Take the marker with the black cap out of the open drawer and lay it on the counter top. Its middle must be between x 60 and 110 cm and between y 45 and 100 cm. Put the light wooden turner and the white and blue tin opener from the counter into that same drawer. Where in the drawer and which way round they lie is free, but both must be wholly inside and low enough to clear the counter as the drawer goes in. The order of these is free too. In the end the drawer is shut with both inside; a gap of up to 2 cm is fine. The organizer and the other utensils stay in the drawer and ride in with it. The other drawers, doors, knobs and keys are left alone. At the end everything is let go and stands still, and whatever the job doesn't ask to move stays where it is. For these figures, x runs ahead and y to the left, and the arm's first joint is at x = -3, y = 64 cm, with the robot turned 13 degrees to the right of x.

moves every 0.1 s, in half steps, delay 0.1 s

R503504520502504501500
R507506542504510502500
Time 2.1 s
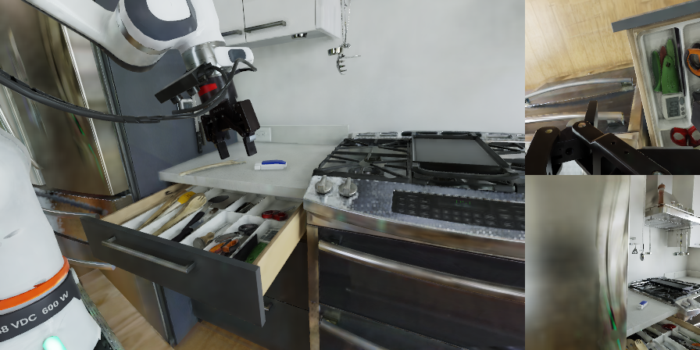C518 R488536385521598492430520568088e384440318

R511510572505516503500
R517512598508520502500
R521514607508522502500
R523516613507522504500
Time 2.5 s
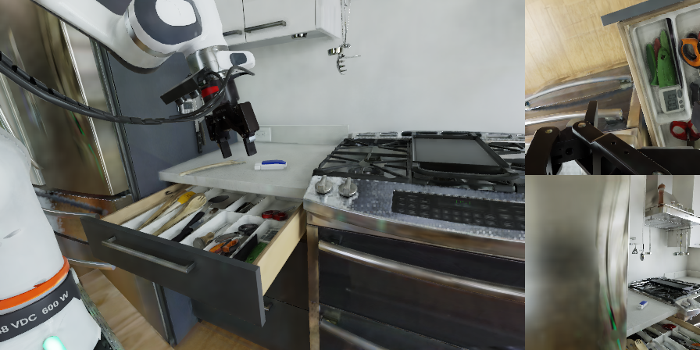C518 R488537392520598493434519573088e388438322

R525516614507524504500
R525516616509524505500
R526516619509524505500
R525516621509524505500
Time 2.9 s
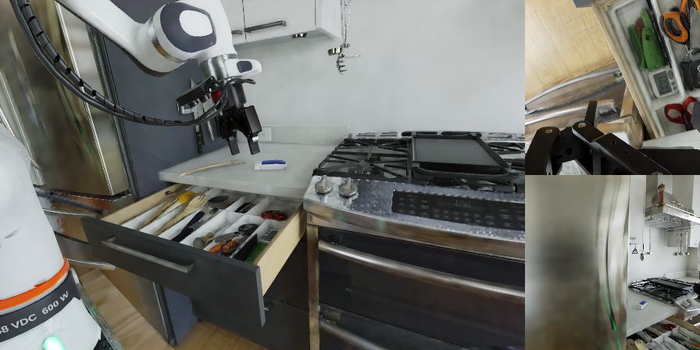C518 R490539406518598493443516580088e397436331

R523516620509526505500
R523516620509526505500
R523516620509526505500
R523516620509526505500
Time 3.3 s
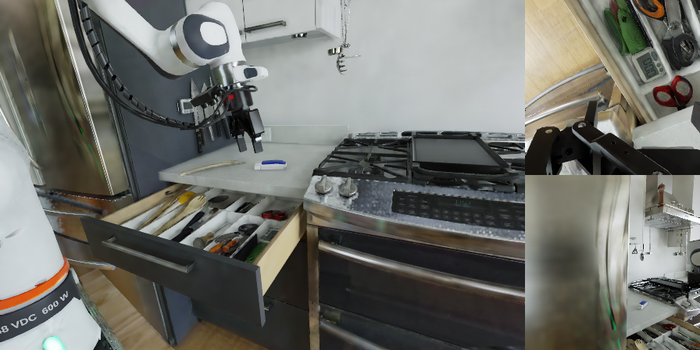C518 R493542423516599494454512588088e408436342

R523516617509526505500
R523516617508526507500
R521514616508526507500
R519514615506526506500
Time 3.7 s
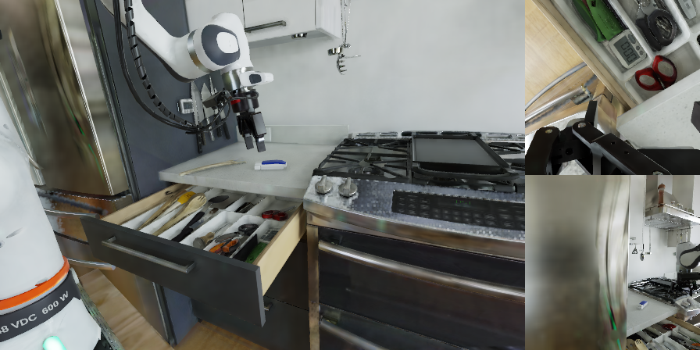C518 R495544436514599496463509592088e416438350

R517514614505526507500
R517514612503526506500
R518512610502526508500
R518512610502526508500
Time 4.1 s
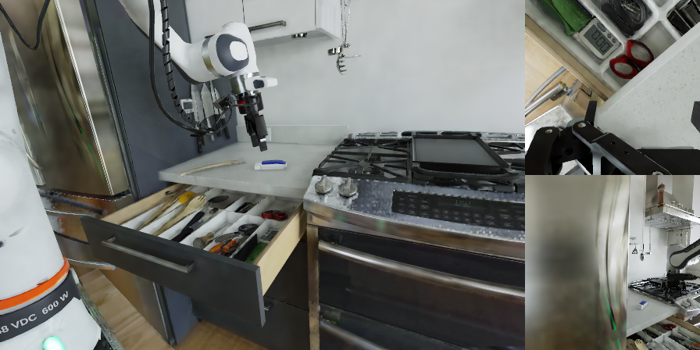C518 R498547451513599499474505596088e424442359

R518512610502526508500
R519512611502526508500
R519514611502526508500
R519514611501526507500
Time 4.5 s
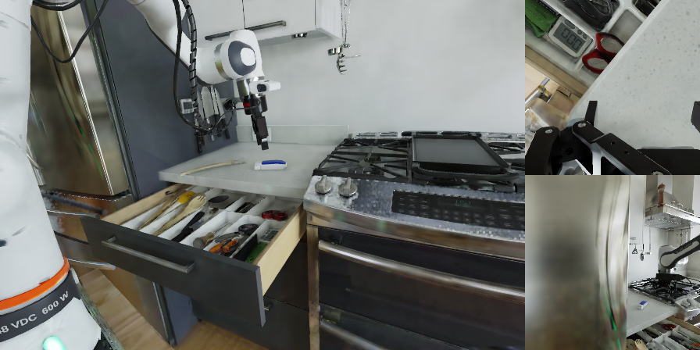C518 R500549466510599500485502599088e431448369

R519514611501526507500
R519514611501526507500
R519512606501524507500
R517508582502520505500
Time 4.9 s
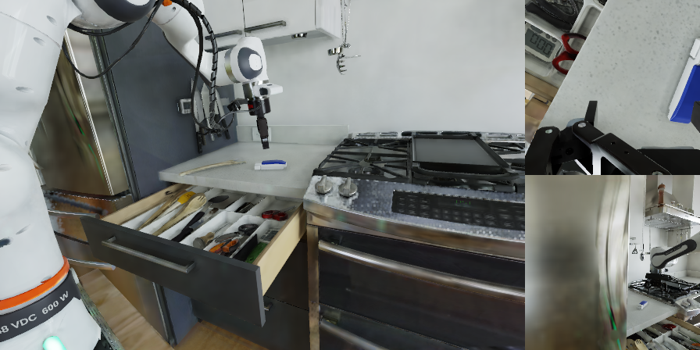C518 R502551480507600501497500600088e437457378

R517508573500518504500
R514506562500516504500
R511502559500516504500
R509500555500514504500
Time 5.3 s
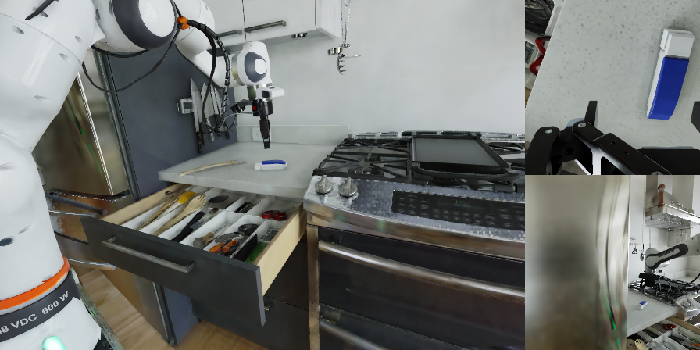C518 R504553490506600501504499600088e441465386

R508500548500512504500
R506500540500510504500
R505498528501508503500
R503498524499508502500
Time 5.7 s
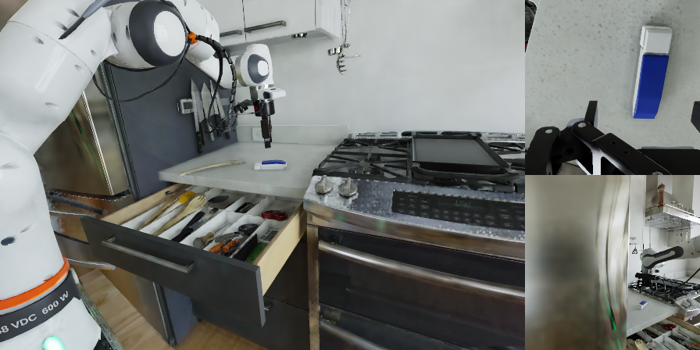C518 R505554496505600502509498600088e443472391

R502496522499508502500
R501496523498508504500
R501496523498508504500
R500498521499506502500
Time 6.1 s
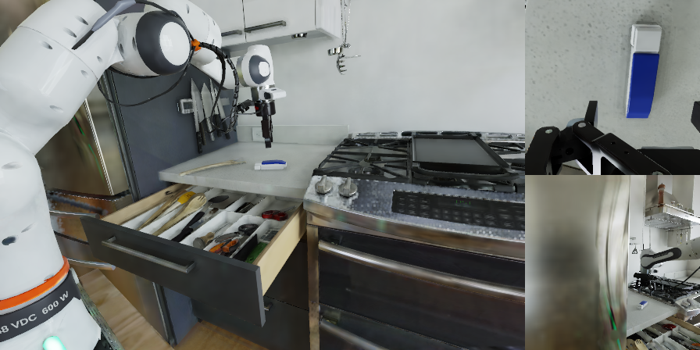C518 R505554498505600502511498599088e444475393

R500498516
R499498511
R497494505
R498494504
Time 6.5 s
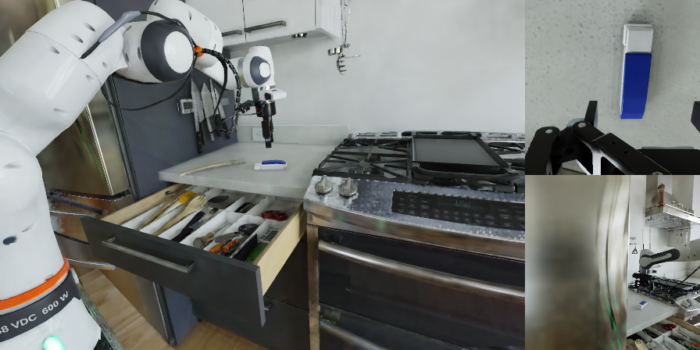C518 R506555500505600502512497599088e444478394

R497492501
R497494501
R496494503
R496498503
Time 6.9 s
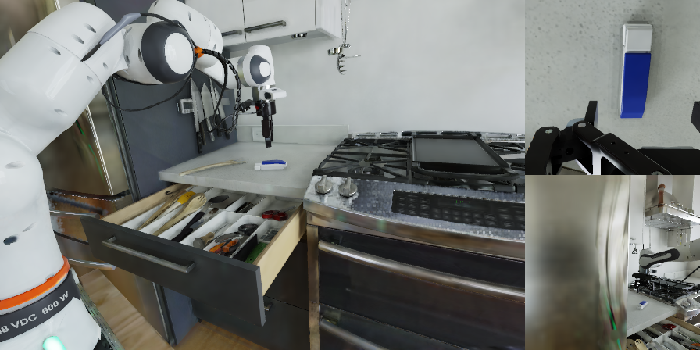C518 R506554500504600501513498599088e444479395

hold
hold
hold
hold
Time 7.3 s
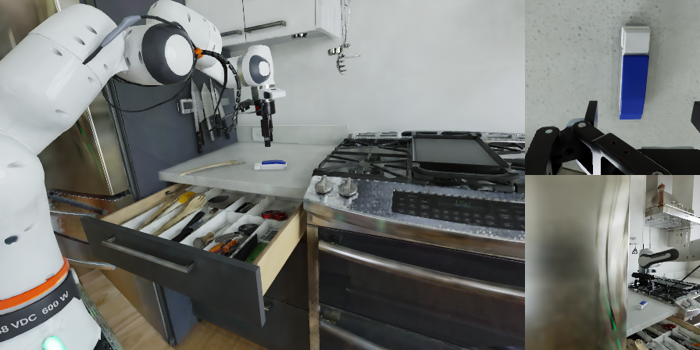C518 R505554501504600501514498599088e444479395

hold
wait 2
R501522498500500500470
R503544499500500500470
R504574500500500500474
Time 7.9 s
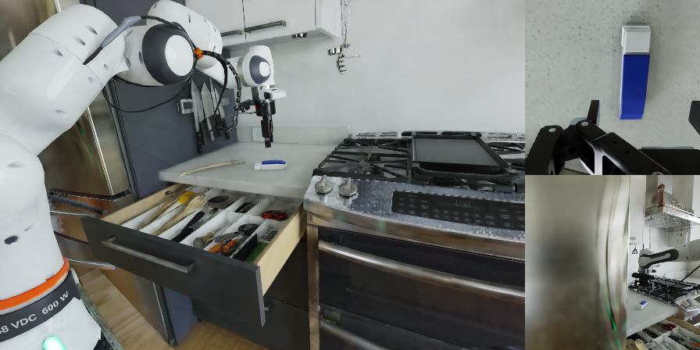C518 R505555501504600501514499599079e444480396

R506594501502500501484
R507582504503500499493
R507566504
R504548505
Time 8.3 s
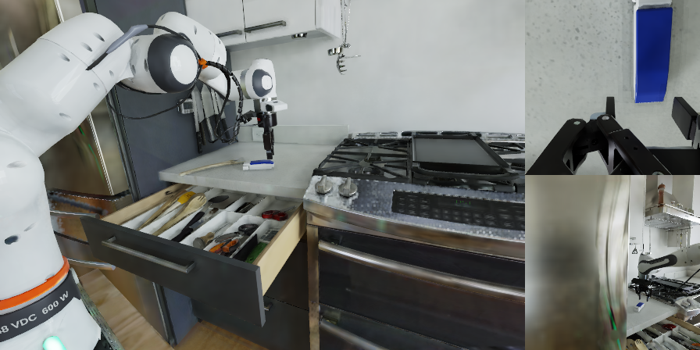C518 R506567500503600499514501599058e445484397

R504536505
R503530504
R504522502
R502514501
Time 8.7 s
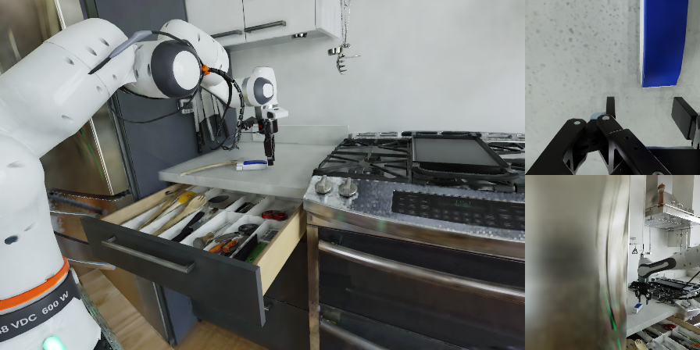C518 R506572501502600499514500599058e446486398

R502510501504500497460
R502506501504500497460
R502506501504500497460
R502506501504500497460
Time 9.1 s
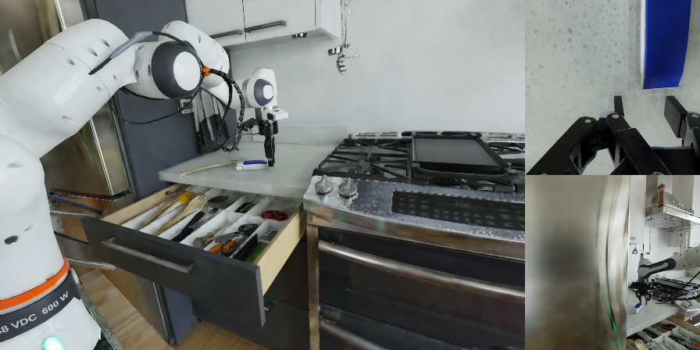C518 R506573501503600499514500599039e446486398

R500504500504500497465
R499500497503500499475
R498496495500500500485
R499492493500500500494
